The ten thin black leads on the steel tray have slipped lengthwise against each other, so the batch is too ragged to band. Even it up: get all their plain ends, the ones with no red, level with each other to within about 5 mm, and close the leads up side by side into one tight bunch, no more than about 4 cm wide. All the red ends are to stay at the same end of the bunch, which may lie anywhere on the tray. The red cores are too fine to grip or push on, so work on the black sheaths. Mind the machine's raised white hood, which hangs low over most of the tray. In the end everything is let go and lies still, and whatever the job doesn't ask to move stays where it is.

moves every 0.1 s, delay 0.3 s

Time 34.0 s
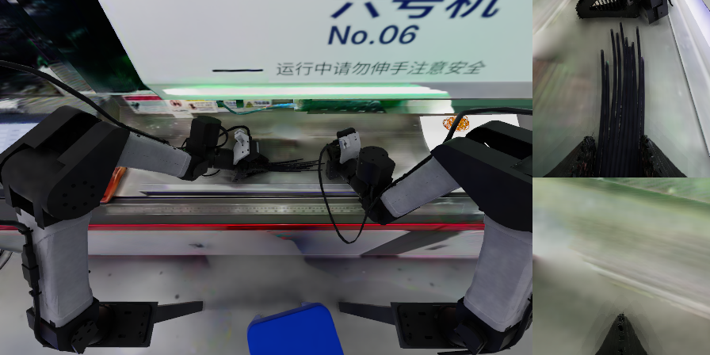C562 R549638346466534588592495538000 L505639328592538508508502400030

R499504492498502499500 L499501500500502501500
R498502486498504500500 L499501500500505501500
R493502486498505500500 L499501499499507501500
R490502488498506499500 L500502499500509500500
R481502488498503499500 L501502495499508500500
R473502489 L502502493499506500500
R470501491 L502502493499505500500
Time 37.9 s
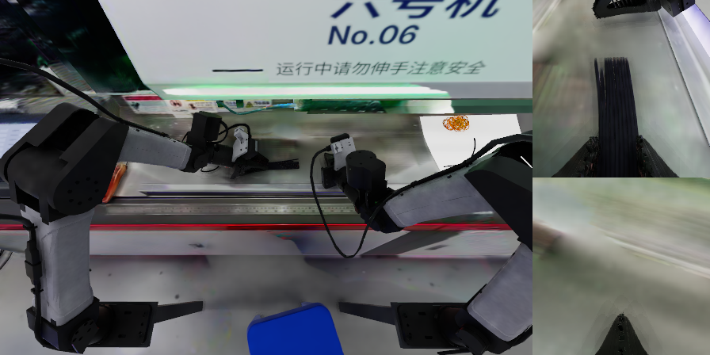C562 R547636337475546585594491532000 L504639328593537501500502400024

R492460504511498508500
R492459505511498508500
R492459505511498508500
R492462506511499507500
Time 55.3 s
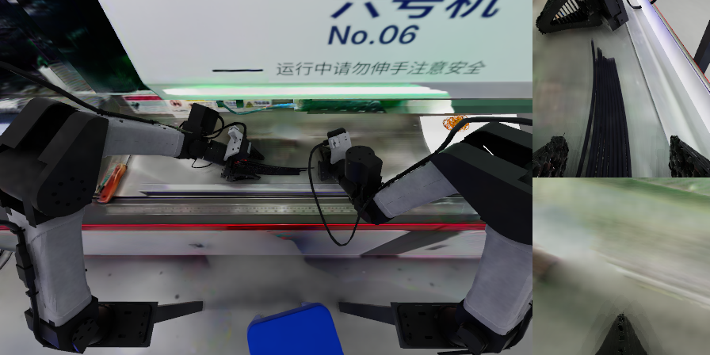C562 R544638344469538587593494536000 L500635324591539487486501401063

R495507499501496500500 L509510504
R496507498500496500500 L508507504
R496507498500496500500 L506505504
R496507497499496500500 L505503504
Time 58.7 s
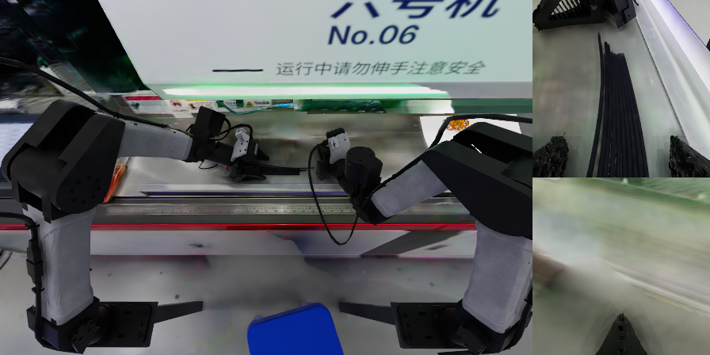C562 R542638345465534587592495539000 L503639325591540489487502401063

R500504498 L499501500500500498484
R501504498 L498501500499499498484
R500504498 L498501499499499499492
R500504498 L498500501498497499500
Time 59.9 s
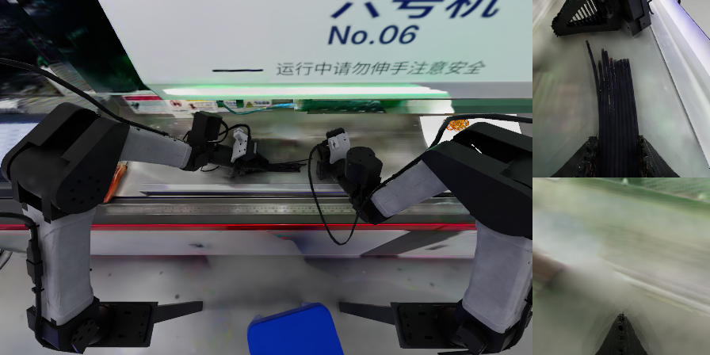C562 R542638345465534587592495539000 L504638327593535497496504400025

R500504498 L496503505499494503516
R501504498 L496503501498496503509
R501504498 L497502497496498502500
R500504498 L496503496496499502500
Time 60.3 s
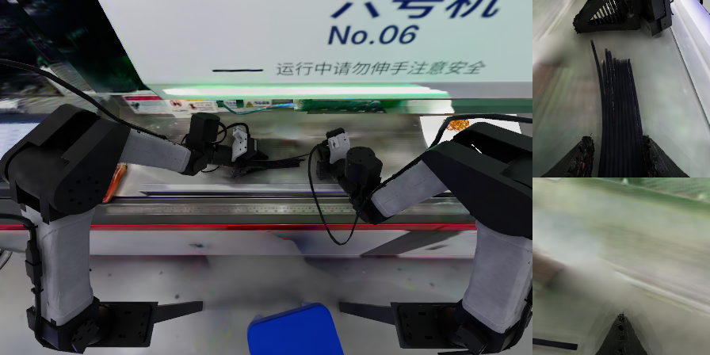C562 R542638345465534587592495539000 L504638330593536506504505400036

R501504498 L496503496496499502500
R501504498 L496503496497499502500
R500504498 L497503496497499502500
R500504498 L497503496497499502500
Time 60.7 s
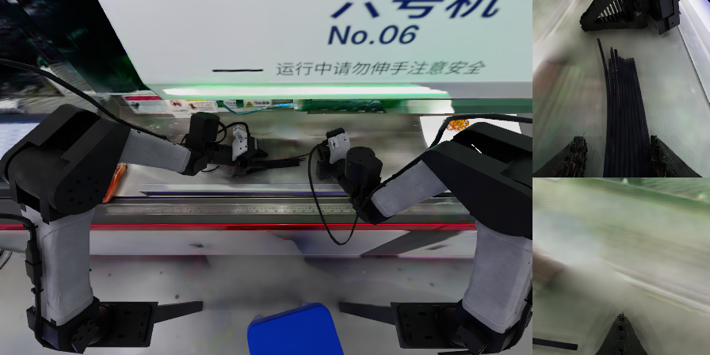C562 R542638345465534587592495539000 L504638331593536507506505400040

R500504498 L496503496496499502500
R501504498 L496503496496499502500
R501504498 L496503496497499502500
R500504498 L497503496497499502500
R500504498 L497503496497499502500
R501504498 L496503496497499502500
R495504498 L496501495497499502500
R489503498499501499500 L496499495497499502500
R483503499 L496498495496499502508
R479502499 L496497495496499502508
R478503497 L497498494496500502500
R480503496499503500500 L497499493497501502500
R482504496499504500500 L497501493497501501500
R482504495499504501500 L497502493497501501500
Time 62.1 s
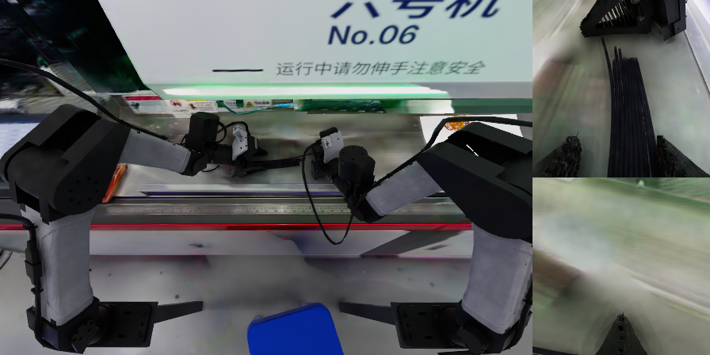C562 R537638346463535586591494541000 L504638332593536509507505400047

R483504495499504501500 L497502493497501501500
R485504495499504501500 L497502493496501502500
R487504496499504501500 L497503492496501502500
R492504496499504501500 L497502493496501502500
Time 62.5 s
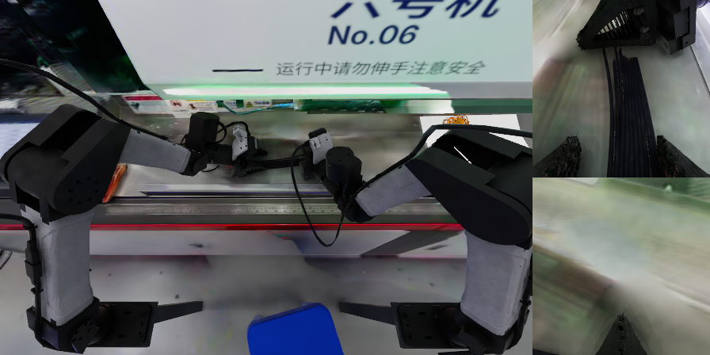C562 R531638345463535586591493541000 L504638332593536509507505400048

R494504497499503501500 L497502493497501501500
R494504496499503501500 L497502493497501501500
R491504496499503501500 L497502493497501501500
R489504496499503501500 L498502493497501501500
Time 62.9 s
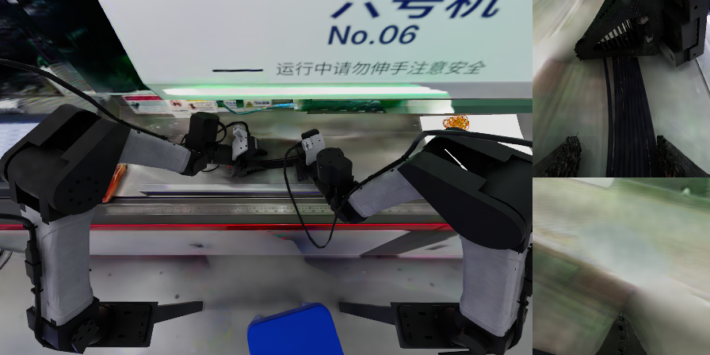C562 R527638344464535587591493541000 L504638332593536509507505400048

R489504496 L498502493497501501500
R491504495 L498502493497501501500
R494504495 L497502494497501501500
R495504495 L497502494497501501500
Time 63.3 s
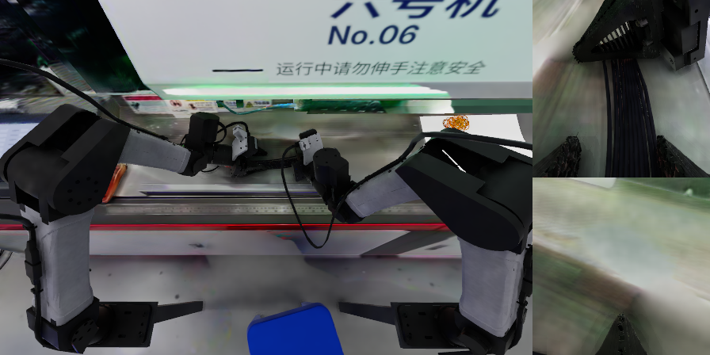C562 R525638344465535587592493540000 L504638332593536509508505400048

R495504495 L498502493497501501500
R495504495 L498502493497501501500
R496504496 L498502494497501501500
R497504496 L498502495497501501500
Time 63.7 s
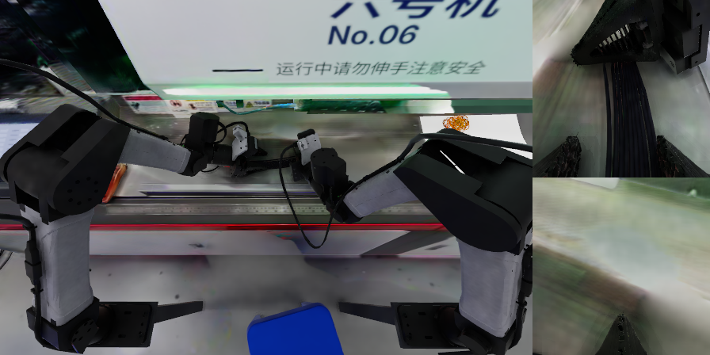C562 R525638344466535587592493539000 L504638332593536509508504400048

R497504496 L498502495497501501500
R498504497 L499502495497501501500
R498504497 L499502496
R499504497 L499502496
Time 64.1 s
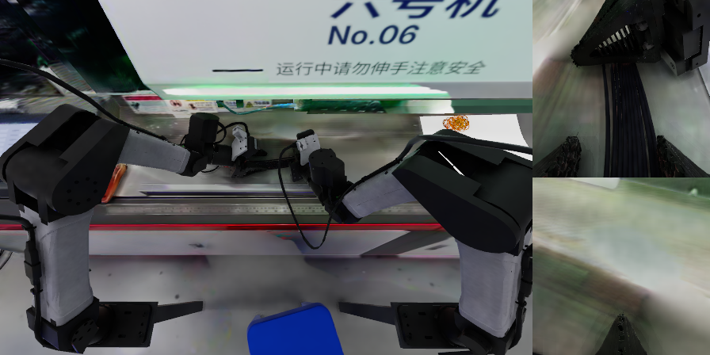C562 R524638344466535587592494538000 L504638331593537509508504400048

R499504497 L499502497
R499504497 L500502497
R499504497 L500501497
R499504497 L500502497
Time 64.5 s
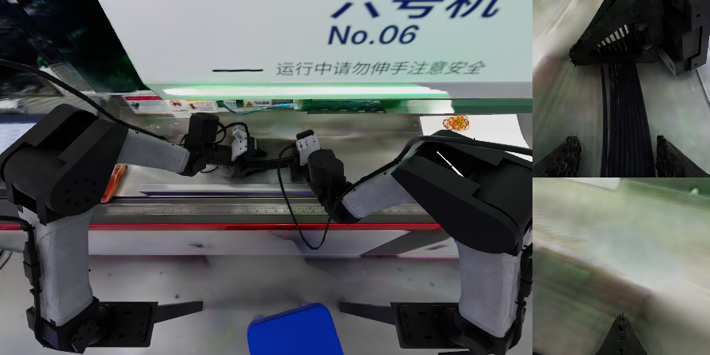C562 R524638344466535587592494538000 L503638331592537508507503400048

R499504497 L500501498
R499504497 L499502498
R499504497 L500501498
R499504497 L500501498
R499504497 L500501498
R499504497 L500502498
R499504497 L500501498
R504503498 L500501498
R509503498 L500501498
R512498499 L500501498499500500492
R516494499 L500502498499500500492
R519483499 L499501499500500501487
R522472499 L499501501500499501491
R531464496 L499501502500499501487
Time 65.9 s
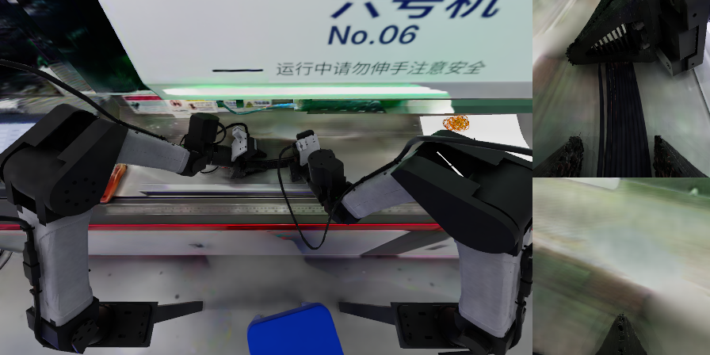C562 R524638344466535587592494538000 L503639330593537507507502400043

R536459495 L500501503500499501491
R534455496505501503500 L500501503500499500495
R521454502508500505500 L500501502
R516453505511500506500 L500501502
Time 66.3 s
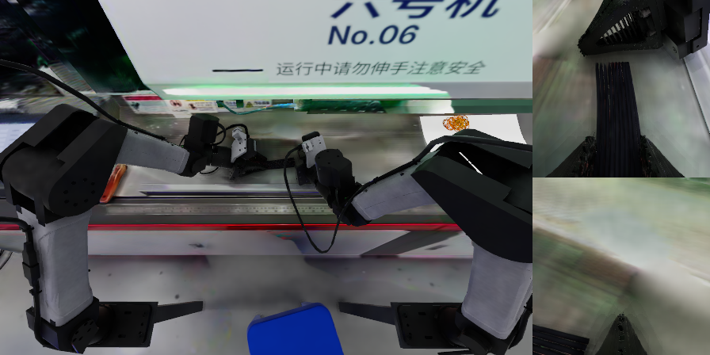C562 R529638340467542584592493539000 L503639329593537506506502400027

R514453506512500507500 L501500502
R516452507513501507500 L501501502
R515450509514501508500 L500500502
R512450510514501508500 L500501503
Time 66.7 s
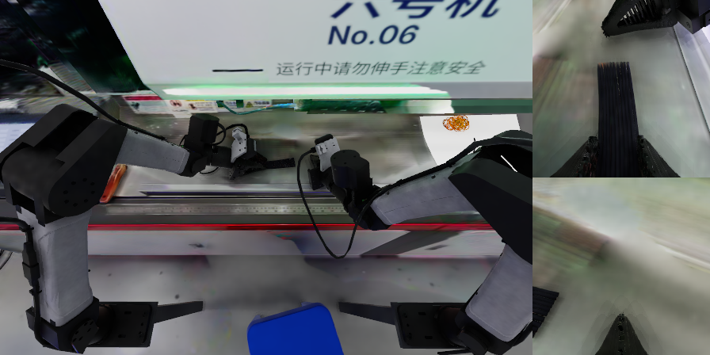C562 R537638335468548582591493540000 L503639329593537506506502400025

R511450510514500508500 L501501502
R510451510514500508500
R509451510515500508500 L500500502
R509451511515501508500 L500500502
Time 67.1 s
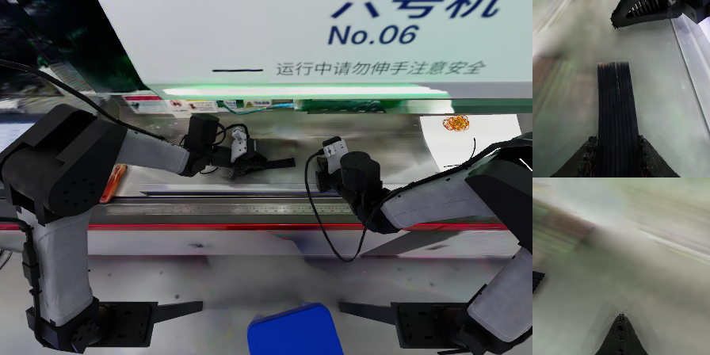C562 R541638334469549581592493540000 L503639329593537506506502400025

R507451512515501508500 L500500502
R505452513515501508500
R503452513515500508500 L501500502
R502452514515500508500
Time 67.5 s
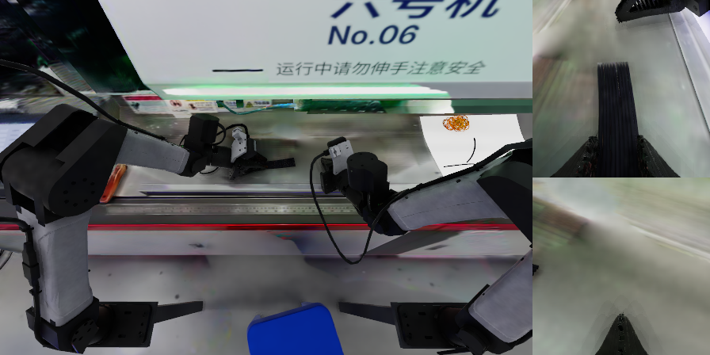C562 R544637333469549581591493540000 L503639329593537506506502400025

R502452514515501508500
R502452514515501508500 L500500502
R501454513515501508500 L500500502
R498461512513500507500
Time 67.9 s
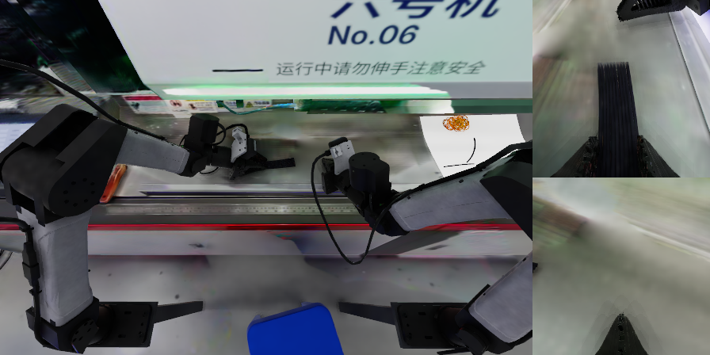C562 R544637332468549581591493540000 L503639329593537506506502400025

R497472509510500506500
R497482506507500504500
R498489504505500503500
R498493502503500502500
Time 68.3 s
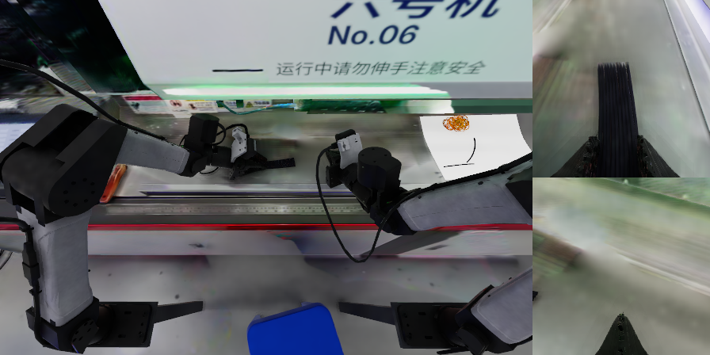C562 R545629335467542585592494539000 L503639329593537506506502400025

R499497501
hold
hold
R500502499
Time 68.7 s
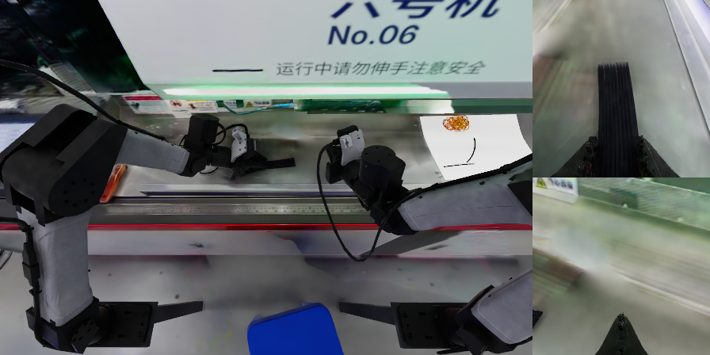C562 R545625336466536587592494539000 L503639329593537506506501400025

R500502499
R500502499
R500502499
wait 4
R501502499 L500501501500500501538
L500501501501500501538
L500500499500500500521
L500501496
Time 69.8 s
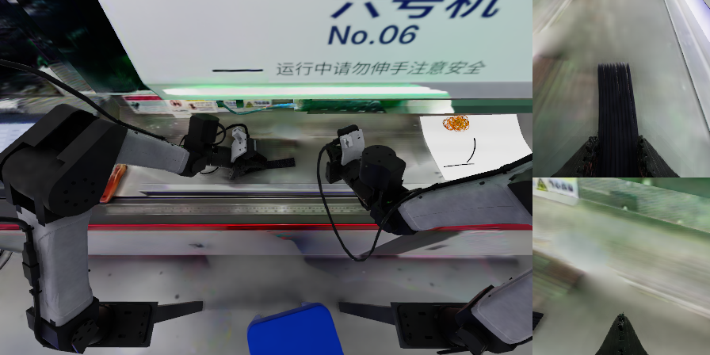C562 R545625336466535587592494539000 L503639330593537507506502400034

L500501496
L500501496
L499492496
L499483496
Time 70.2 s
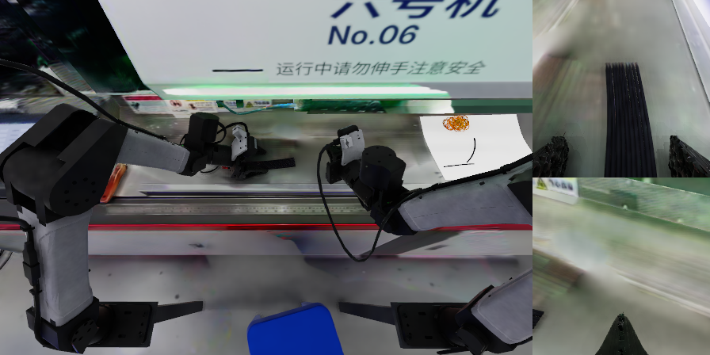C562 R545625336466536587592494539000 L503638331592538508508502400062

L500469495
L500456494
L492451492
L486448491503502498500
L476447492506503495500
L468447495509503493500
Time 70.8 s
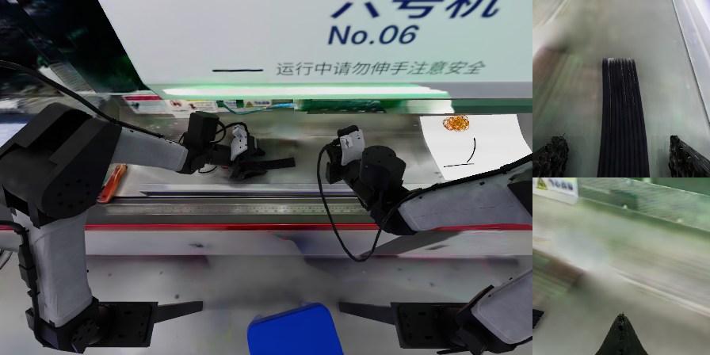C562 R545625336466536587592494539000 L502638329591542507509497400063

L469450498510503492500
L469452495510504491500
L470452492511506490500
L469453490511507490500
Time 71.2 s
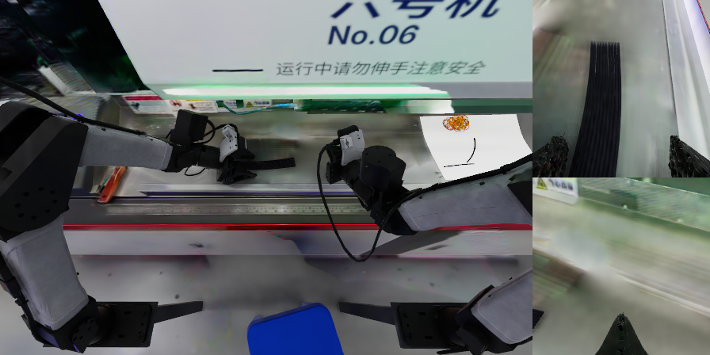C562 R545625336466536587592494539000 L493635325588547507512493401063

L469453493511507489500
L474455493512507489500
L479457492511507489500
L484459492511507490500
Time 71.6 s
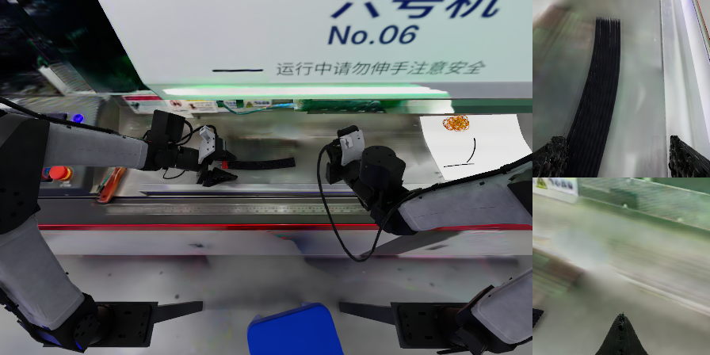C562 R545625336466536587592494539000 L481634323588548508513492401063

L491458496511506490500
L493458497511506490500
L495458498511505490500
L494458500511504490500
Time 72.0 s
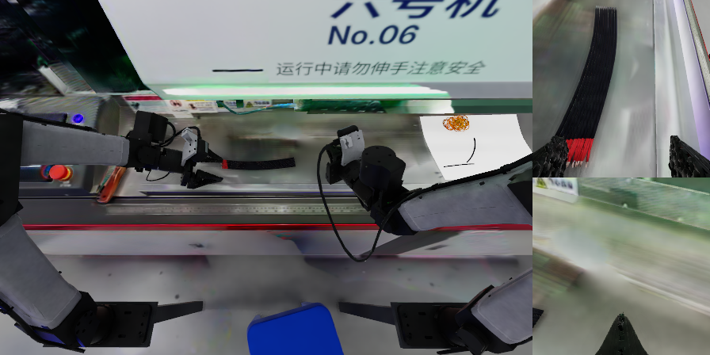C562 R545625336466536587592494539000 L473634321588547507511493401063

L495458501511504489500
L495458501511504489500
L495459501511504490500
L497459502511503490500
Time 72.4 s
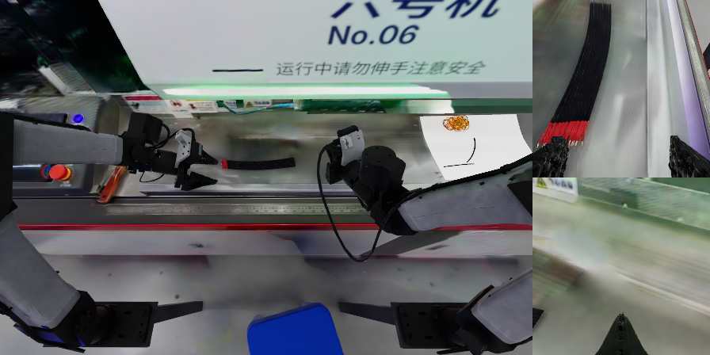C562 R545625336466536587592494539000 L469633320588547506510493401063

L500459504511503490500
L502458505511503490500
L503458505511503490500
L503458506511502490500
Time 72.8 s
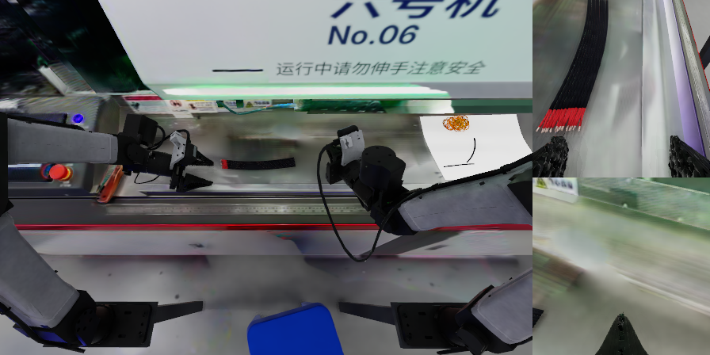C562 R545625336466536587592494539000 L467634319588547505509493401063

L503458507511502489500
L503461506510502490500
L504471504508502492500
L504482503505502495500
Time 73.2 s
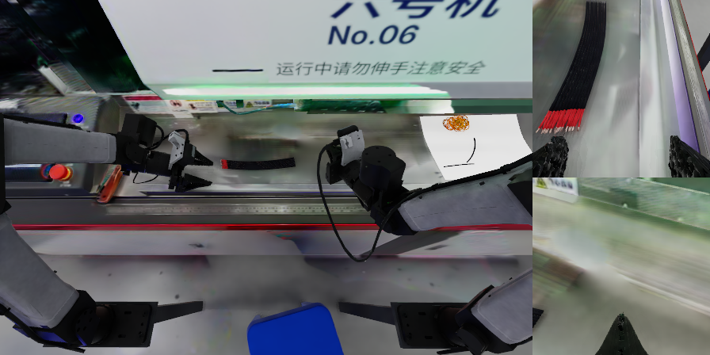C562 R545625336466536587592494539000 L466632318589546505508495400063

L502491502503501497500
L501496502
L501498503
L500499503
